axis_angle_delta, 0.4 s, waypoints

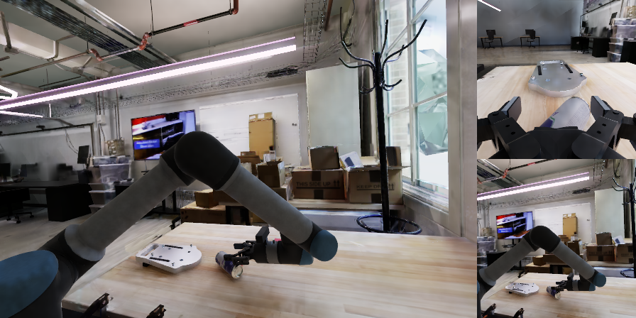R 507 -220 82, 9 99 -12, 100 -10 -1, 85. Camera -210 -500 473, 95 30 -4, 30 -95 -6

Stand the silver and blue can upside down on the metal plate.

position: -1.0 -1.5 2.4; rotation: -0.84 0.32 -0.44 32.0; gripper: 8.5
